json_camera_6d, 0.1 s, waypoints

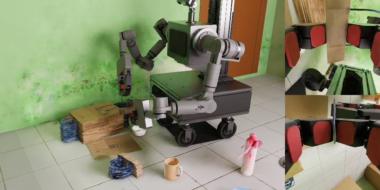R -112 15 1921, 7 96 -27, 38 -28 -88, 1. L -81 106 1913, -38 -1 92, -10 -99 -6, 14. Camera 994, 0 -94 -34
{"right": {"position": [-0.112, 0.015, 1.921], "rotation": [0.921, 0.036, 0.388, 0.382, -0.275, -0.882], "gripper": 0.001}, "left": {"position": [-0.081, 0.106, 1.913], "rotation": [-0.918, 0.113, -0.380, -0.099, -0.994, -0.056], "gripper": 0.014}}

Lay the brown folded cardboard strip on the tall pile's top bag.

{"right": {"position": [-0.112, 0.015, 1.920], "rotation": [0.921, 0.037, 0.389, 0.383, -0.276, -0.881], "gripper": 0.000}, "left": {"position": [-0.079, 0.110, 1.913], "rotation": [-0.917, 0.126, -0.378, -0.116, -0.992, -0.049], "gripper": 0.006}}
